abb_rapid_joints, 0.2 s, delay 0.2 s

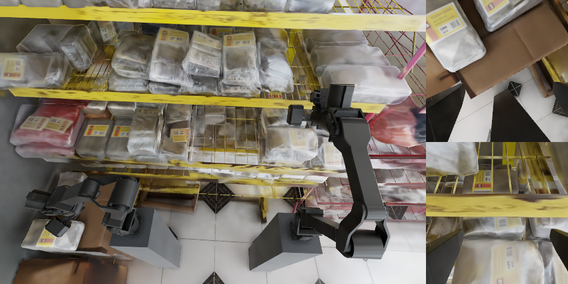R joints 0 64 71 -46 0 0, 326 -311 294, 79 -1 -62, -1 -100 0, 86. L joints 85 65 25 -30 9 22, 45 521 16, 18 32 -93, 88 -48 0, 86. Camera -191 0 867, 56 2 -83, 3 -100 0
T_ROB_R: MoveAbsJ [-0.2,63.8,71.3,-45.8,0.1,0.5], vmax, fine, tool0;
T_ROB_R: g_MoveTo 86.0;
T_ROB_L: MoveAbsJ [84.8,65.5,24.7,-29.5,8.6,22.1], vmax, fine, tool0;
T_ROB_L: g_MoveTo 85.5;

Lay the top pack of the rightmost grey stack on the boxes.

T_ROB_L: MoveAbsJ [70.9,49.7,37.7,-59.6,11.0,29.3], vmax, fine, tool0;
T_ROB_L: g_MoveTo 85.3;
